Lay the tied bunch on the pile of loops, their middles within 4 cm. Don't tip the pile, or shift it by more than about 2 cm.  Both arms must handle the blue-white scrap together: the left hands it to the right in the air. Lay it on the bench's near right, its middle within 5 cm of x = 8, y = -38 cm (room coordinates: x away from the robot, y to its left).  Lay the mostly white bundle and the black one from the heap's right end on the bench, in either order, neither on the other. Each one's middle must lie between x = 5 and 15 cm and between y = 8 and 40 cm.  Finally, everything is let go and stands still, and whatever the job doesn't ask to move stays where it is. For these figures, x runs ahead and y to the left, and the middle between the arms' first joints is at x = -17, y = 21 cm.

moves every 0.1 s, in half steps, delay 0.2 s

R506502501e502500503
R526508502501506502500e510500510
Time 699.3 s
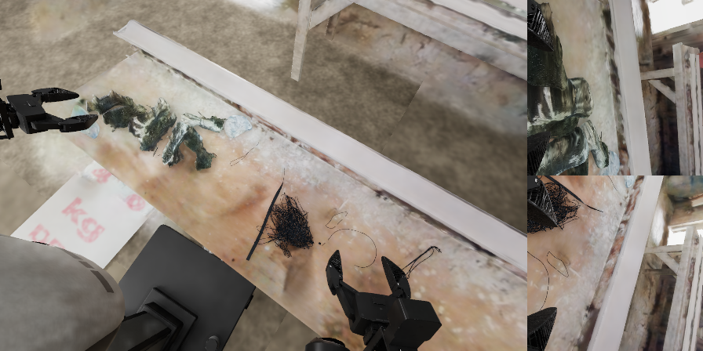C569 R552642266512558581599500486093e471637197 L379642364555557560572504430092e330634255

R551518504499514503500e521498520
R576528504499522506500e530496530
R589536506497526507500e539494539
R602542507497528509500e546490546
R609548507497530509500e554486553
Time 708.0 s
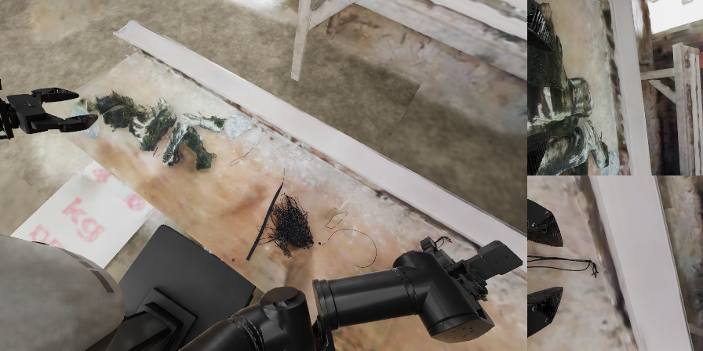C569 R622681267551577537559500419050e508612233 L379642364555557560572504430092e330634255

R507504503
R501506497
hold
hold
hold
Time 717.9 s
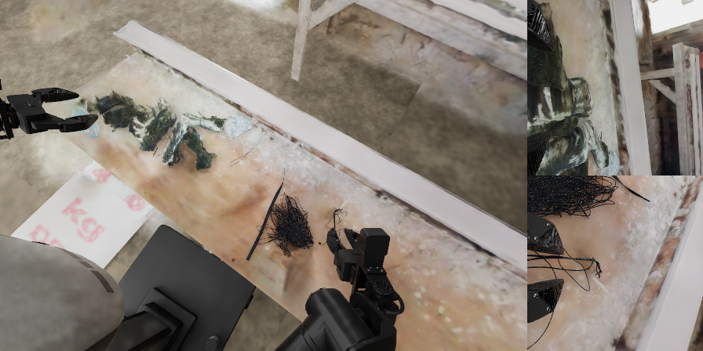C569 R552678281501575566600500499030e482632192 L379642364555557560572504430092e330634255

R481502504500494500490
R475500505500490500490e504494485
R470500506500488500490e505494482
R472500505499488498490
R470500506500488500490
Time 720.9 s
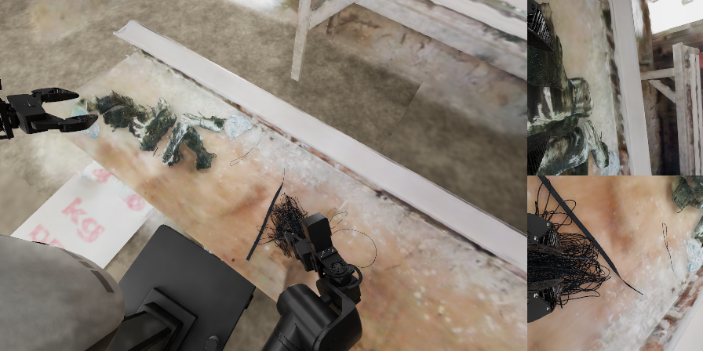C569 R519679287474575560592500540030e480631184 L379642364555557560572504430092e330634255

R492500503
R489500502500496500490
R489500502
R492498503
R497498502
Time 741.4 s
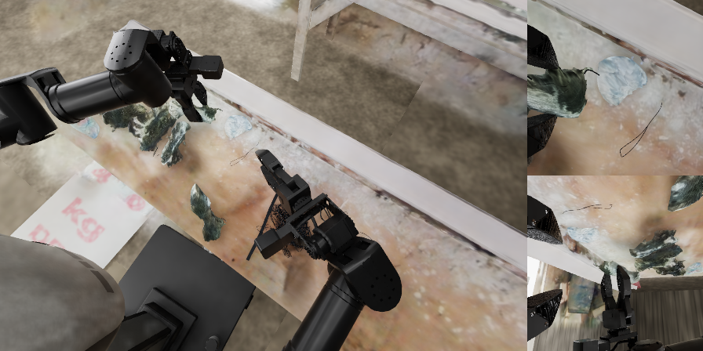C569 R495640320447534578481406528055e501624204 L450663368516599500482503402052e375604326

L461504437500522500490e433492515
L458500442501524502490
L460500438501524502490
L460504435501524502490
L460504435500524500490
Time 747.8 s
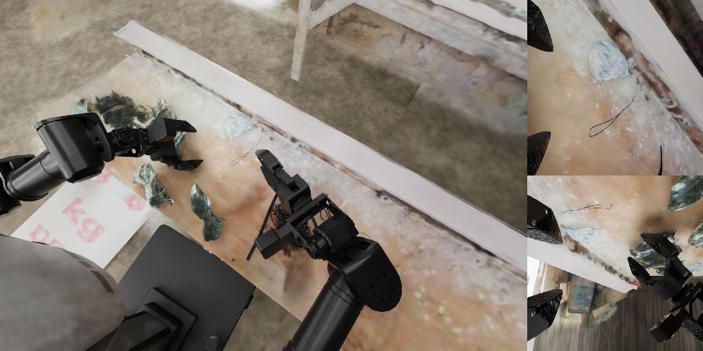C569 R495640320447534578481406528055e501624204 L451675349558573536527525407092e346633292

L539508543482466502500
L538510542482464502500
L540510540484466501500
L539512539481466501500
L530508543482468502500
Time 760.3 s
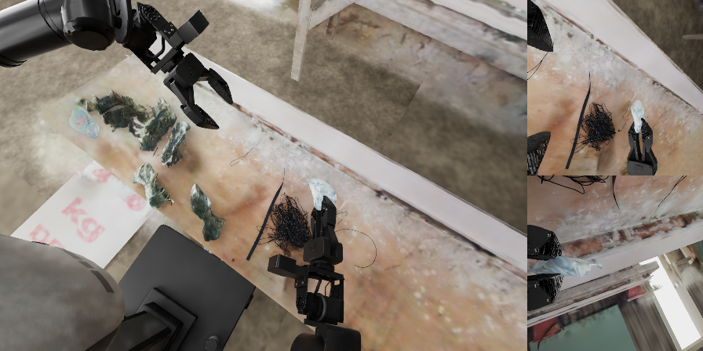C569 R542660296520523595546412512012e489615165 L478633343561571465474477406092e363581339

R562550350479542498490e504420442
R549546349475538495490e508420451
R537536356475534493490e511422463
R522532363474530491490e513428474
R512526373474524491490e515434480
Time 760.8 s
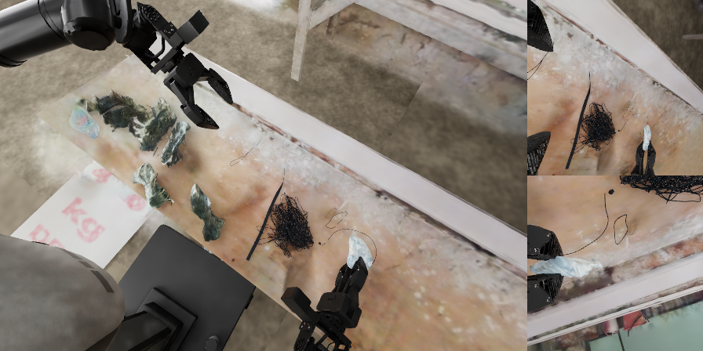C569 R562671257558537573547412507012e490596149 L478633343561571465474477406092e363581339

R503520388474518491490e515442487
R500514401477516491490e515450494
R493508420480512492490e515458497
R490506436482508495490e512466499
R489502456488504496490e509476499
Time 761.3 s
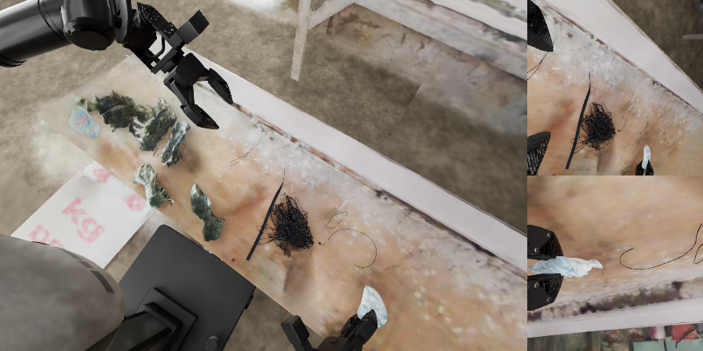C569 R567676225575544549540410518012e494580145 L478633343561571465474477406092e363581339

R493500476493502497490e504486499
R496502491e503496501
hold
hold
hold
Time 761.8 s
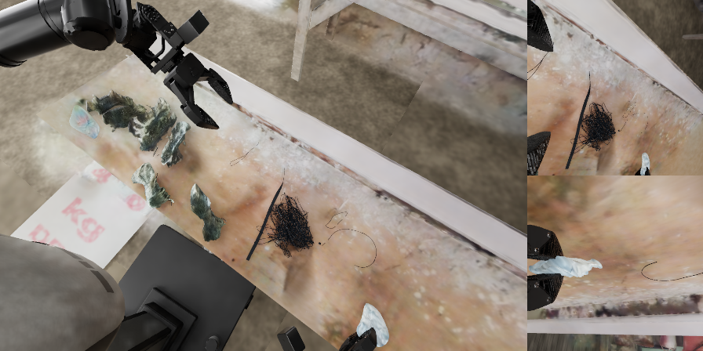C569 R565677219577545545539411523012e496576145 L478633343561571465474477406092e363581339

hold
R498510501
R498522501
R500524500
R500512500500500500521
R500504500500500500521
R502502499500500500517
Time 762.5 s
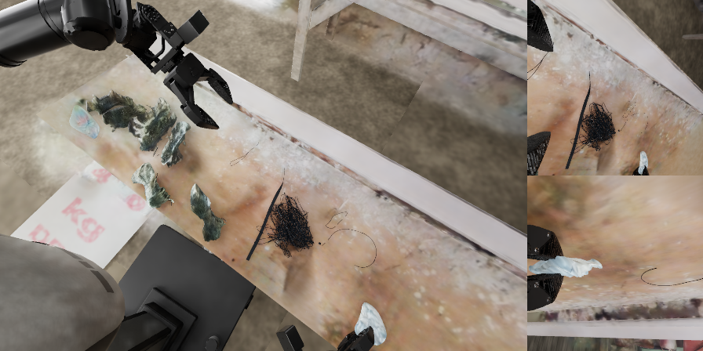C569 R565680219577545545539411523013e497578147 L478633343561571465474477406092e363581339

R502500499500500500507
hold
hold
hold
hold
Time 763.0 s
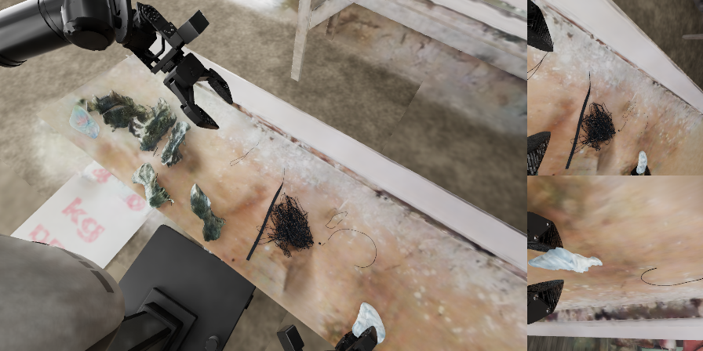C569 R565680219577545545539411523032e496578146 L478633343561571465474477406092e363581339

R488502494
R479502488
R471504483
R480502489
R480502489
R478498489
R471500483
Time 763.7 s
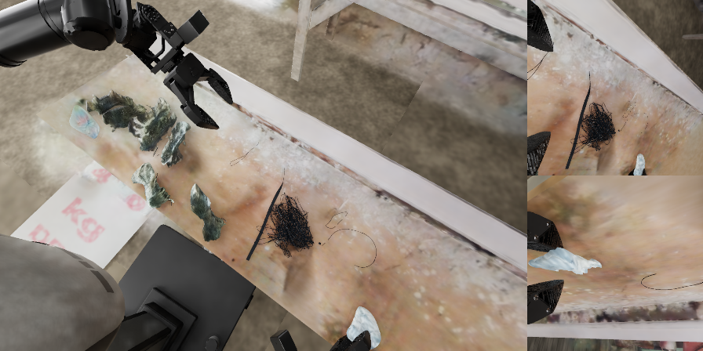C569 R561680217577545545539411523032e494577145 L478633343561571465474477406092e363581339

R480500489
R477464487
R470424484
R470412482500500500523
R475414481500500500523
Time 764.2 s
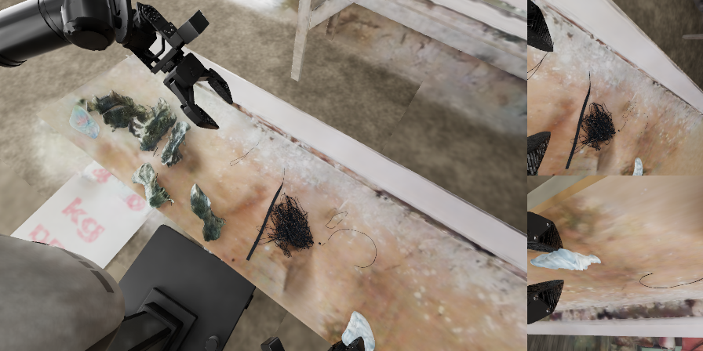C569 R554673213577545545539411523032e490572142 L478633343561571465474477406092e363581339

R486450490499500498517
R495484496499500498506
hold
hold
hold
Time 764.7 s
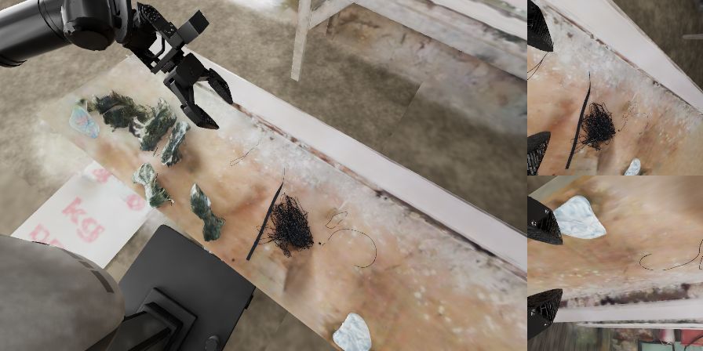C569 R551663211577545544539411523054e485562139 L478633343561571465474477406092e363581339

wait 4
R495540496495498511500e517506508
R485610486484492526500e553522524
R488622479480490528500e561526528
R497564485490494514500e531514517
R504516495
R502502499
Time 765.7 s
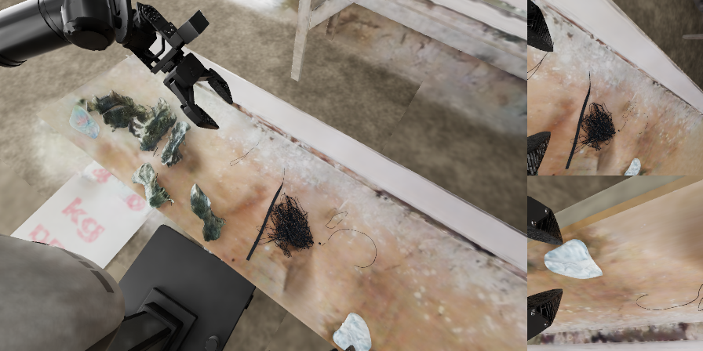C569 R549680209567559544550420532054e492564142 L478633343561571465474477406092e363581339

hold
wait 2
R504500502
R508500504
R509500506
R511500505
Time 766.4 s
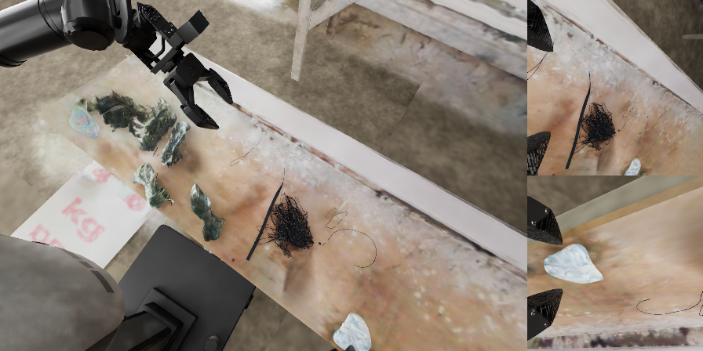C569 R549681209567560544550420533054e493565142 L478633343561571465474477406092e363581339

R511500505
R511500505
R511500505
R511500505
R508500502
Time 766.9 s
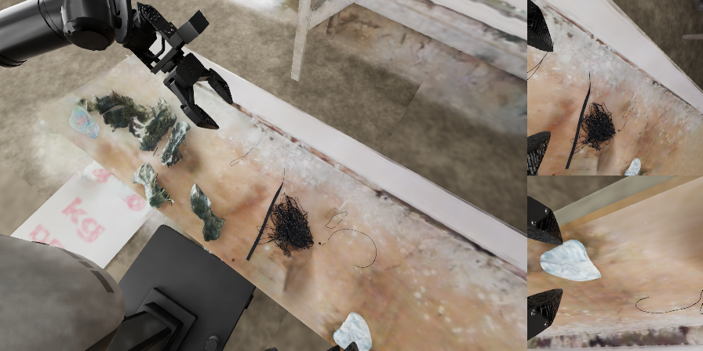C569 R551681210567560544550420533054e494566143 L478633343561571465474477406092e363581339

R508500502
R509500503
R509498506
R511498505
R507500503
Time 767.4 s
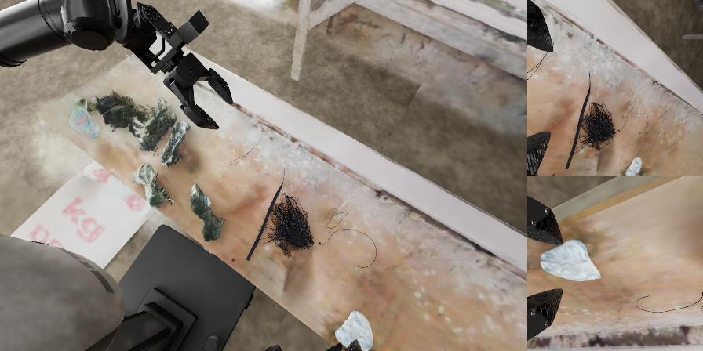C569 R552681212567560544550420533054e495566144 L478633343561571465474477406092e363581339

R508500504
R509500503
R509500503
R511500505
R511500505
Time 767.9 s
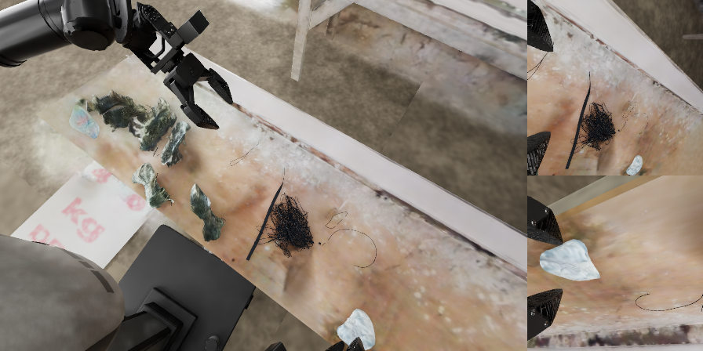C569 R554681213567560544550420533054e495567144 L478633343561571465474477406092e363581339

R511500505
R511500505
R511500505
R508500502
R508500502
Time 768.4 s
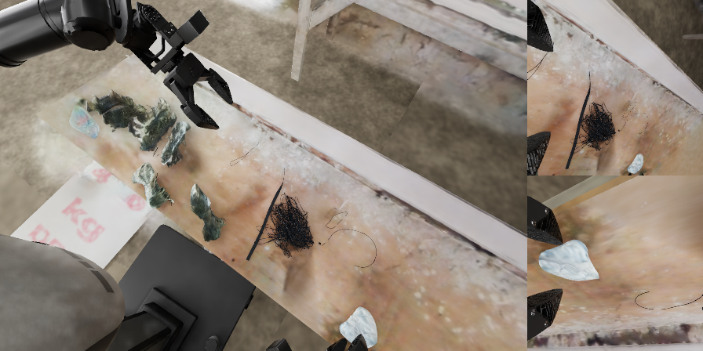C569 R556681214567560544550420533054e496567145 L478633343561571465474477406092e363581339

R509500503
R511498505
R511498505
R511500505
R511500505
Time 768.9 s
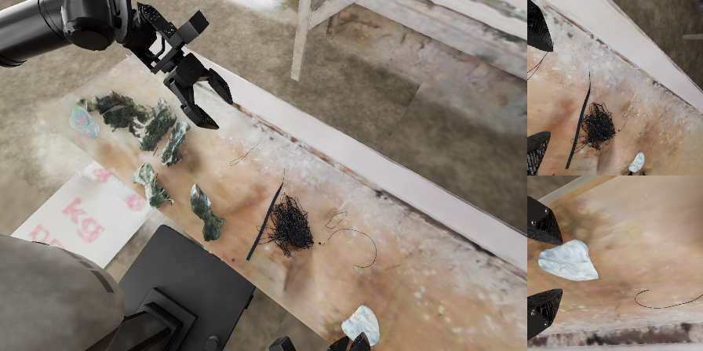C569 R557681215567560544550420533054e497568145 L478633343561571465474477406092e363581339

R511500505
R511500505
R507500503
R503496498
R499494496
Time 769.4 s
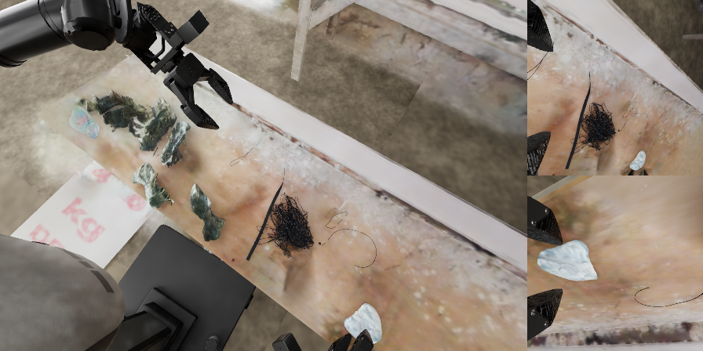C569 R559681217567560544550420533054e498568146 L478633343561571465474477406092e363581339

R497492495
R495490496
R497490495
R497492495
R497492495
